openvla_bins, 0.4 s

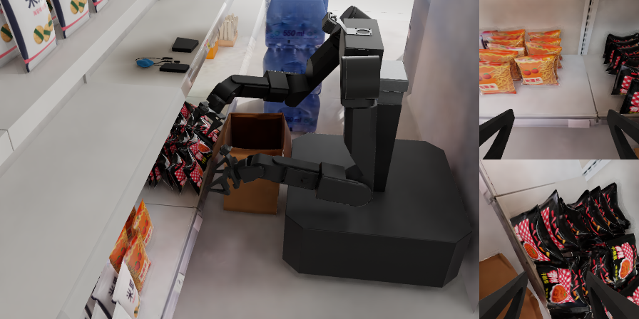R -148 -120 1959, -55 78 31, -77 -61 19, 63. L -90 65 1690, -91 27 33, 14 -55 83, 100. Camera 1371, 0 -83 -56

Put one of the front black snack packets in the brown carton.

113 154 130 157 109 90 165 128 128 128 128 128 128 254
